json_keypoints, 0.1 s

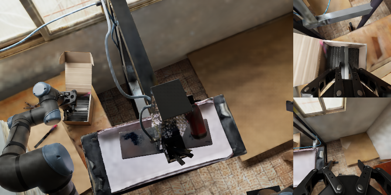R 376 -540 563, 47 -3 -88, -1 -100 2, 88. L 663 389 87, -4 -25 -97, -99 12 1, 26. Camera 145 83 1587, 32 -6 -95, -18 -98 0
{"right": {"points": [319.6, -537.0, 668.6, 376.9, -486.3, 561.6, 375.6, -593.8, 564.0]}, "left": {"points": [667.7, 419.0, 203.1, 640.6, 391.9, 87.1, 686.3, 386.6, 86.8]}}

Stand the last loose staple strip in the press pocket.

{"left": {"points": [669.4, 419.7, 228.2, 655.9, 391.6, 111.9, 675.9, 389.3, 111.9]}}
